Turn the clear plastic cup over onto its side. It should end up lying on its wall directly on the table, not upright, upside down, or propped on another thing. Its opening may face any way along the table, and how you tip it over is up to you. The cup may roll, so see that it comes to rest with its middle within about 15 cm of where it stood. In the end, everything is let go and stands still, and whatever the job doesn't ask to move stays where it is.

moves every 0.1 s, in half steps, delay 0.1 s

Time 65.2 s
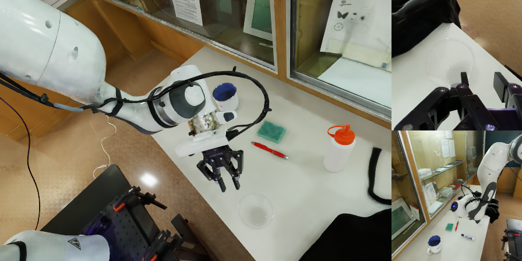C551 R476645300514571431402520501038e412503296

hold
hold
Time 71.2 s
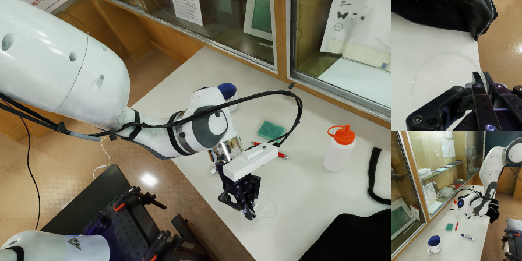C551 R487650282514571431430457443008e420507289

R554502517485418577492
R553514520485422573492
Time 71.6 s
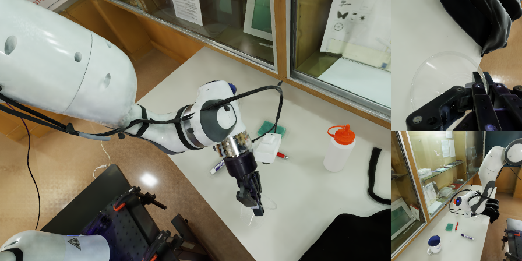C551 R493649283514571431480434428008e423508287

R538534521489444553492
R535534520490452546492
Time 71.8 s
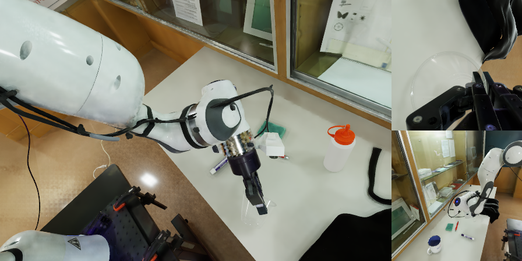C551 R495652285514571431507430429008e425511287

R529534517493462535492
R526532516494470528492
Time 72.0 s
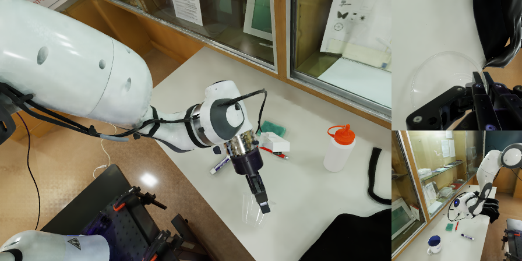C551 R497654286514571431522430432008e427513287

R522528511495478521492
R519524511497484515492
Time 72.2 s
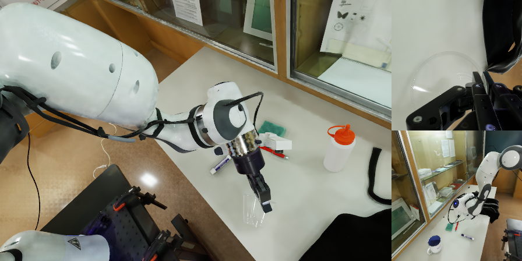C551 R497655286514571431528430434008e428515288

R517520507498488510492
R515518508499492507492
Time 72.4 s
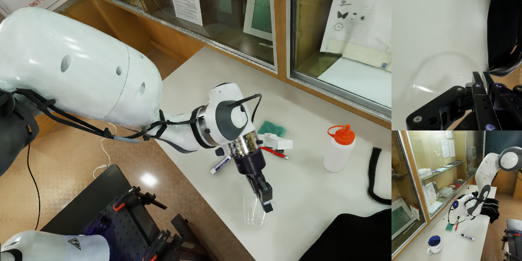C551 R498657287514571431533431436008e429516288

R514512506500494504492
R514508506
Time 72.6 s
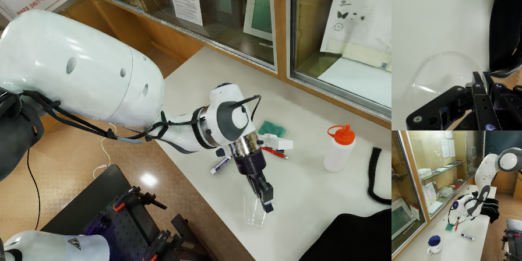C551 R498658287514571431535431437008e429517288

R513506504
R512504505
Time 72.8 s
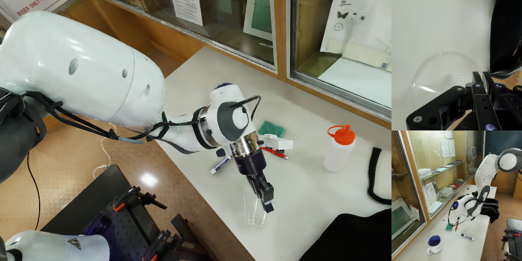C551 R498658287515571431535431437008e429517288

R512504505
R509504504
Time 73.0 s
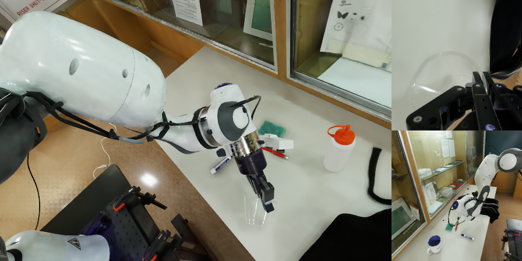C551 R499658287515571431536431437008e430518288

R506504504
R503504501
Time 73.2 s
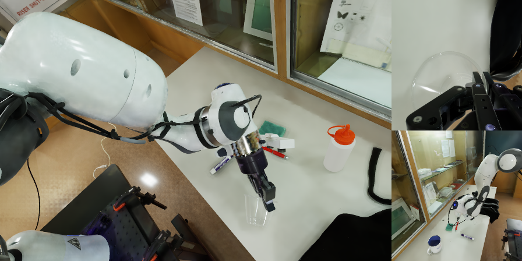C551 R499658287515571431536431437008e430518288

hold
hold
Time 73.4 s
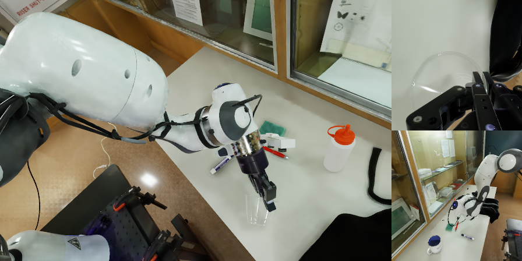C551 R500658288515571431537431437008e430518288

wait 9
R500504500500502500517
R500504500500502500517
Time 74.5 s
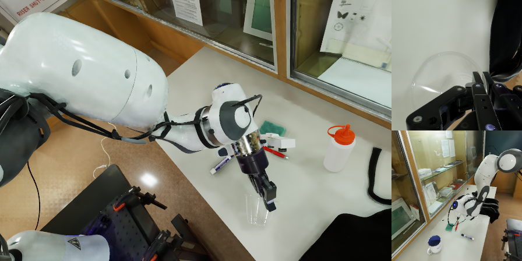C551 R500658288515571431537431437008e430518288

R500504500500502500516
R501498502500502500508
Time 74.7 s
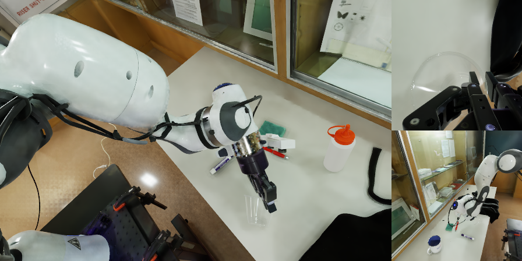C551 R499659287515571431537431437020e430519288

R504492503
R504488503
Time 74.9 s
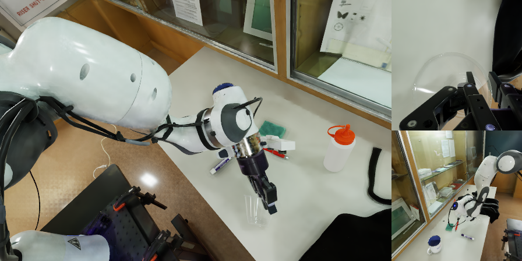C551 R499660287514571431537432437024e431520289

R501488502
R497490499
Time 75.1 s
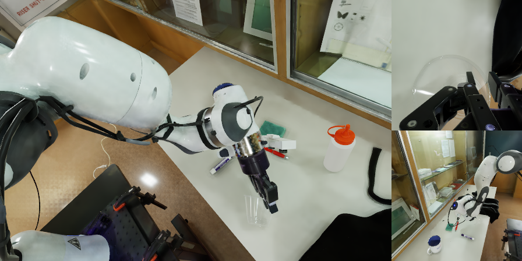C551 R500660288515571431537431437024e431520289

R495490498
R492492497
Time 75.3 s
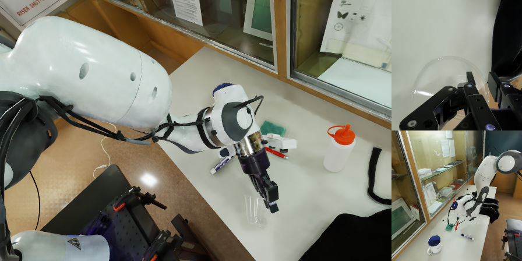C551 R500660288515571431537431437024e431520289

R493492499
R491482509500500500529
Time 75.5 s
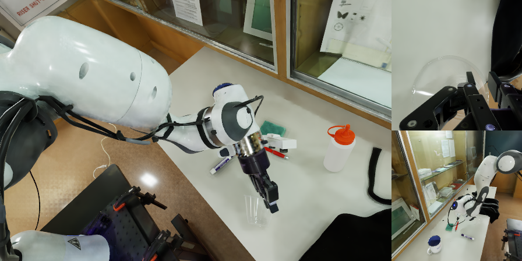C551 R500659288515571431537431437024e431519289

R489472519500500500529
R485450537500500500538
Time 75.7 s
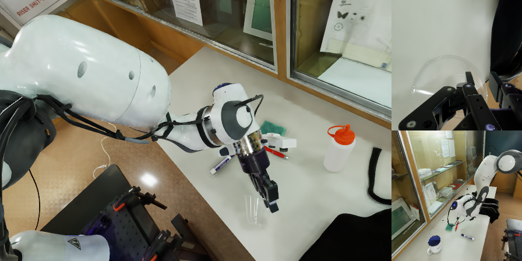C551 R500658289515571431536431437035e430519289

R482430552500500500528
R479414560501498502530
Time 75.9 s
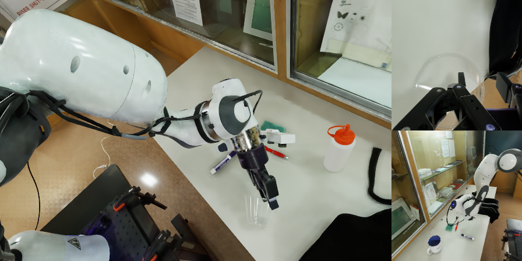C551 R500656291514571431535431437049e429517289

R479404560499498503521
R482412548499496503522
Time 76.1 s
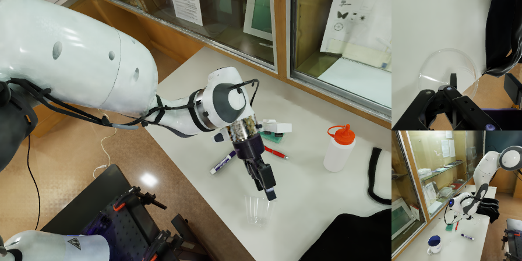C551 R499649296514571431535431436068e427514289

R484424535499496503513
R488446520499496503513
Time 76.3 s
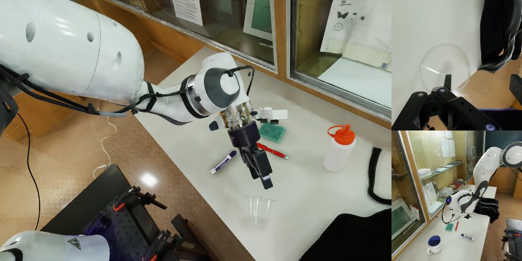C551 R498642301515571431535431436079e424511290

R489462510499498503506
R490478503
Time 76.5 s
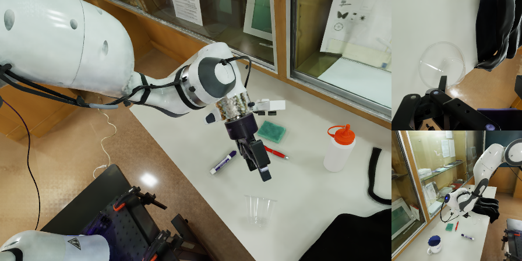C551 R498637303515571431535431436088e422509290

R491488500
R490494498
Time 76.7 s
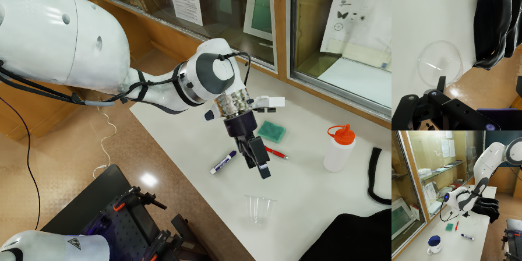C551 R498636303515571431534431436088e421508289

R490498498
R490498498
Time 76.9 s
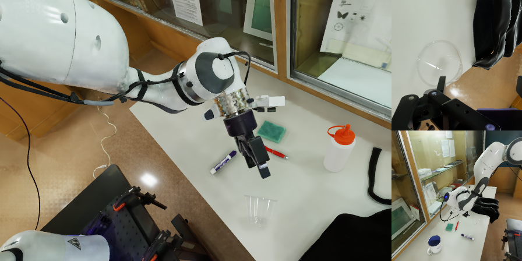C551 R497635303515571431534431436088e421508289

R492498497
R492498497
R493498499
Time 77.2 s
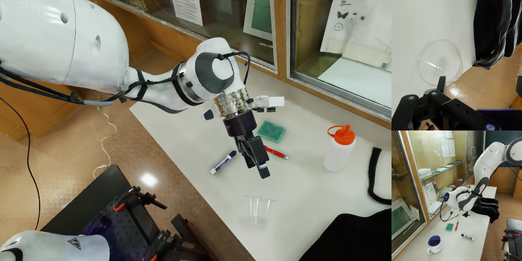C551 R497636303515571431535431436088e421508289

R496498497
hold
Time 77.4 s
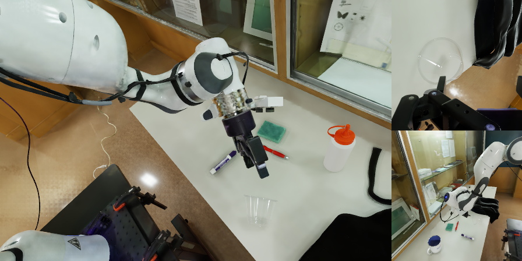C551 R496635303514571431536431437088e421508289

hold
hold
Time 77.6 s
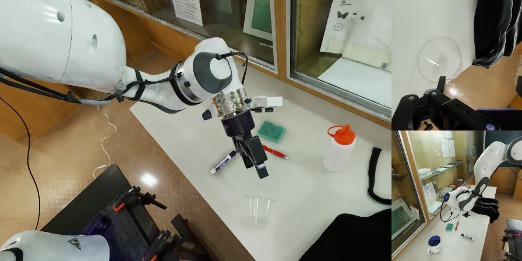C551 R496635303514571431536431437088e420507290

hold
R502502504
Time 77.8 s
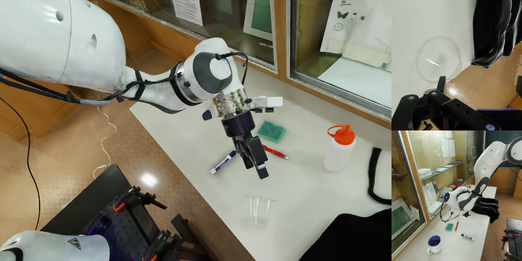C551 R496635303514571431536431437088e420507290

R502504504
R502502504
R502502504
R502502504
R503502501
R503502501
R503502501
hold
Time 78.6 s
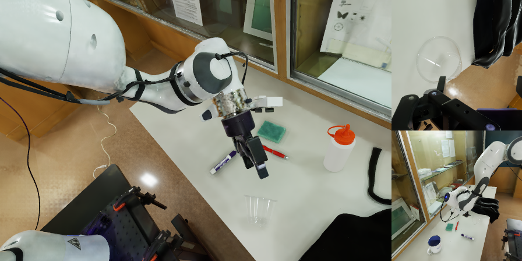C551 R496635303515571431536431437088e420507290

hold
hold
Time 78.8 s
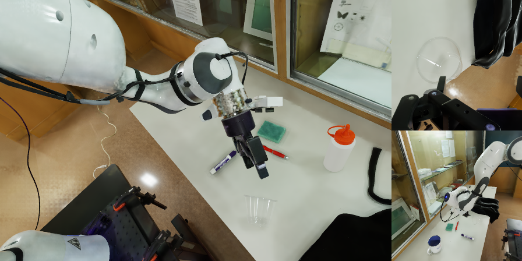C551 R496635303515571431536431437088e420507290

hold
hold
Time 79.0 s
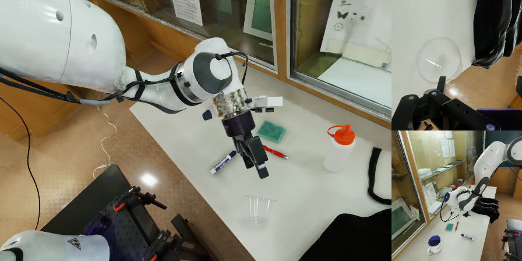C551 R496635303515571431536431437088e420507290

hold
hold
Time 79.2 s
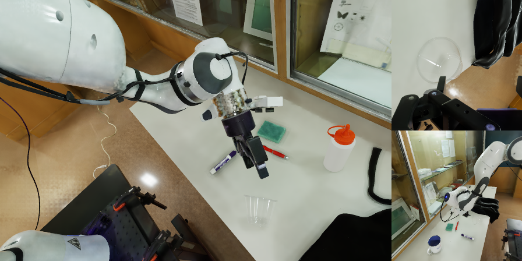C551 R496635303515571431536431437088e420507290

hold
hold
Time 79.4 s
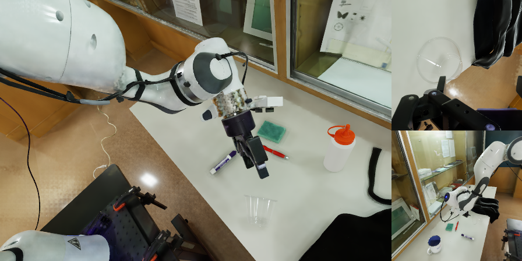C551 R496635303515571431536431437088e420507290

hold
hold
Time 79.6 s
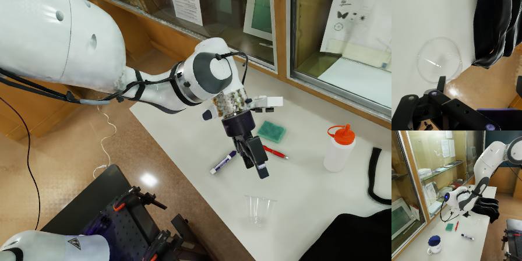C551 R496635303515571431536431437088e420507290

hold
hold
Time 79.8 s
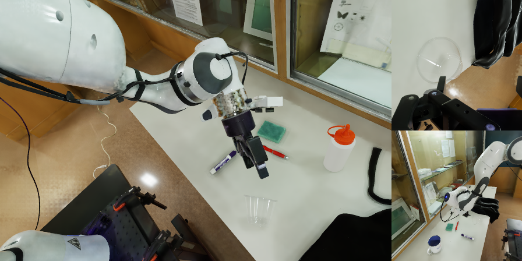C551 R496635303515571431536431437088e420507290

done
